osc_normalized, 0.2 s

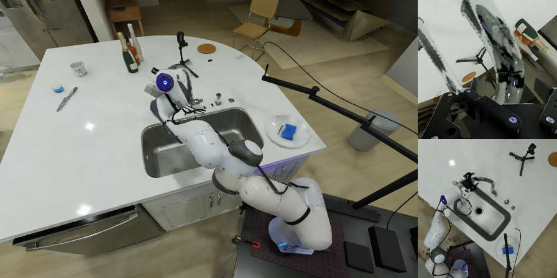R 492 770 348, 75 42 -51, -6 82 57, 88. Camera -308 298 978, 58 17 -80, 27 -96 0

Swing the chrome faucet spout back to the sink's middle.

[0.003, -0.002, -0.004, 0.000, 0.000, 0.000, -0.99]
